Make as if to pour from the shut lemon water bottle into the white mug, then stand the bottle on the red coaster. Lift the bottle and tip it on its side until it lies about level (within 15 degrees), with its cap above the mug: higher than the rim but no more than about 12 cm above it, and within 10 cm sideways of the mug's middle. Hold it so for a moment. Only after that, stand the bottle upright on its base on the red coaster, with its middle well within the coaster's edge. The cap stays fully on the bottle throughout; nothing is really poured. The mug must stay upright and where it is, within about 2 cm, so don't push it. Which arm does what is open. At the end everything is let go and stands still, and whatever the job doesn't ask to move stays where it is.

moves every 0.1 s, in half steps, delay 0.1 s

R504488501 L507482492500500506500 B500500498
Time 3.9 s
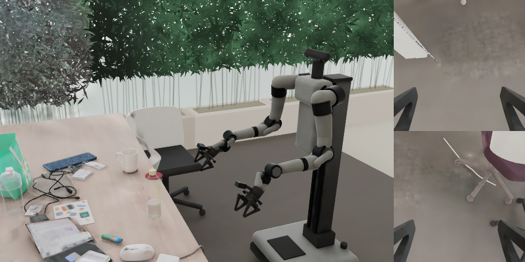C520 R497749778427567485463481591089e610693810 L545746644436567462467521592089e652692696

R506474502 L516468487498500510500
R511456504 L527444474498500518500
R516450508 L538434467497500525500
R519438511 L548416456495500530500
R520430514 L553408454494502534500
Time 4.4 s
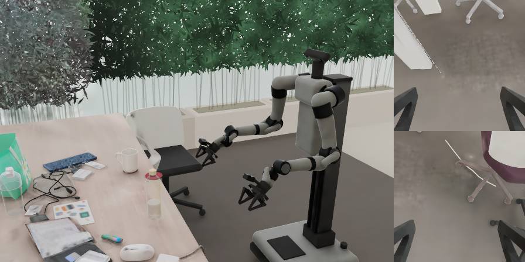C520 R500740778428567484462482591089e613694813 L550731637427555459462517591089e660694696

R523426513 L555404450494502538500
R522428515e519506511 L554408452494500538500
R524430515e516504508 L557414451496500541500
R524430511 L557410449495500543500
R519438507 L553428454494500538500
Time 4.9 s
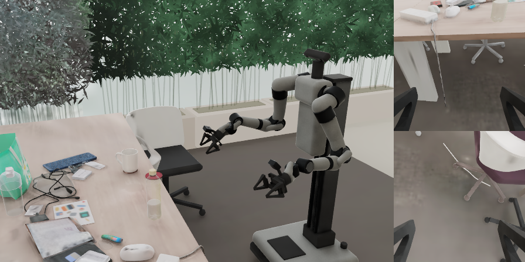C520 R507722781427567485463481591089e617694817 L565705621414523455456508589089e673696699

R515448506 L541442464496502535500
R513464505 L529464472499502525500
R509472503 L525482477500500517500
R504488501 L512496492501500509500
R500496500 L503504499
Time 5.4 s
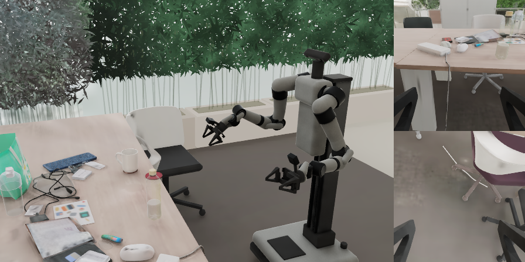C520 R510711783427567485464480591089e618694818 L574691613411500455455502589089e675696701

L499508504
L499508502
L499508502
L499508504
L499504502
hold
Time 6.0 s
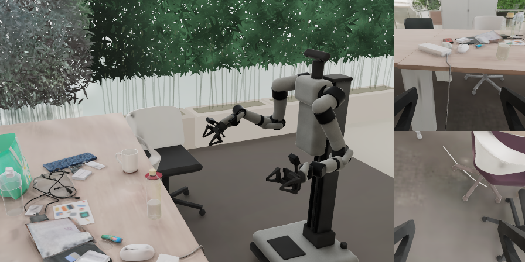C520 R510711783427567485463481591089e617694818 L574691613411500455455501589089e675697701

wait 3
B505501498
B510501495
B515502492
B518502491
B519503491
B519503491
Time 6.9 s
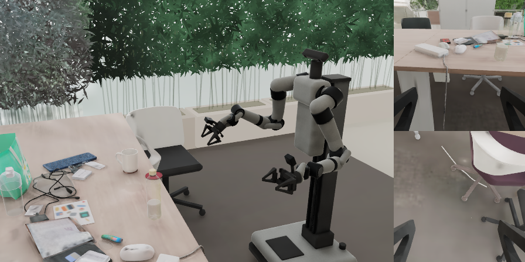C520 R507711784427567486464481591089e615694818 L569691613410500456456501590089e671697700

B519504491
B519504491
B519503491
B518503491
B518503491
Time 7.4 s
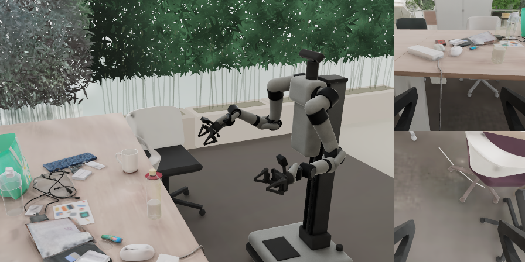C520 R503711784427567487466481592089e612694816 L561691612409500458458501591089e665697697

B518503492
B519503492
B519503491
B519504491
B519504491
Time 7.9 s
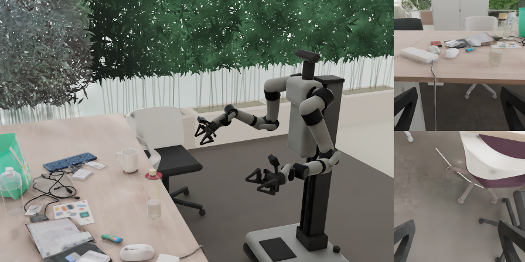C520 R497711786427567489469481593089e607694815 L551691612408500461461501592089e657697694

B518504491
B518503491
B518503491
B519503491
B519503491
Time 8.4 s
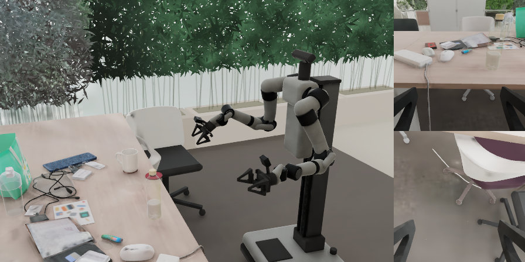C520 R493711787426567491471481594089e603694813 L542691612407500463463501593089e650697692

B519503491
B519503492
B519504492
B518504491
B518504491
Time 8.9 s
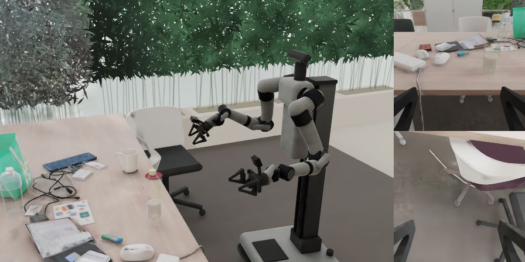C520 R488711788426567493473481594089e599694812 L534691612406500465465501594089e644697690

B518503491
B519503491
B519503491
B519503491
B519503491
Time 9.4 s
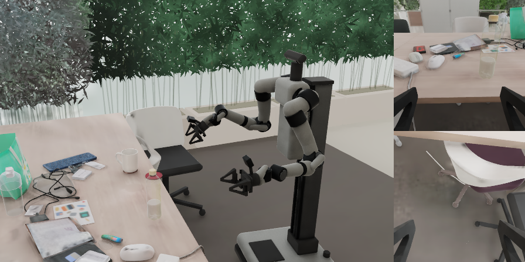C520 R483711789426567495476481595089e594694810 L524691612405500467467501595089e636697687

B519503491
B518503491
B518503492
B518503491
B519503491
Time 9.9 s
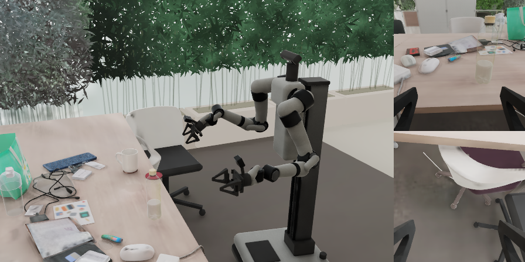C520 R478711791426567496478481596089e590694809 L515691613405500470470501595089e629697685

B519503491
B519502491
B519502491
B519502491
B519502492
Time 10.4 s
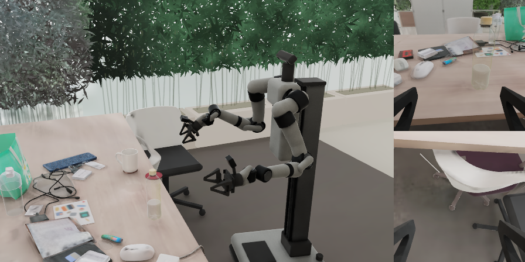C520 R474711792426567498480481596089e586694808 L506691613404500472472501596089e621697682

B519502492
B519501491
B519501491
B519501491
B519501491
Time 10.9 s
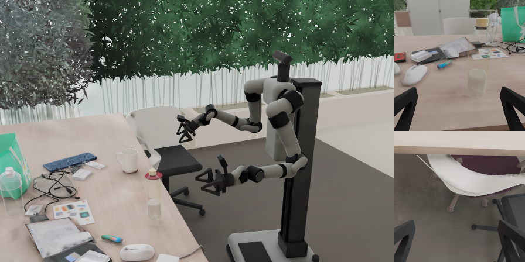C520 R469711794426567500482481597089e582694807 L497691614403500474474501597089e614697681

B519502491
B519502491
B518502491
B519501491
B519501492
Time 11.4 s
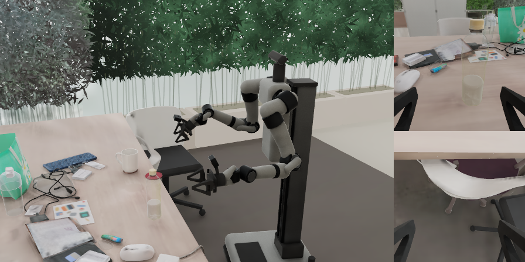C520 R464711795426567502485481597089e577694806 L488691615403500477477501597089e607697679

B519501492
B519501492
B519501491
B519501491
B519501491
